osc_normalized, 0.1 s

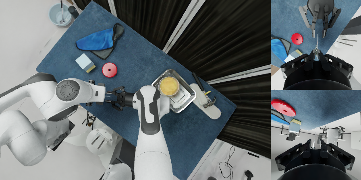R 347 91 158, -48 80 -36, -83 -55 -11, 34. L 317 158 208, 0 0 -100, -84 -54 0, 9. Camera 422 -15 1035, 5 2 -100, 62 -78 2

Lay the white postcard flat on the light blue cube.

[-0.001, -0.002, -0.003, 0.003, -0.005, 0.003, 1.00, 0.000, 0.000, 0.000, 0.000, 0.000, 0.000, 0.99]
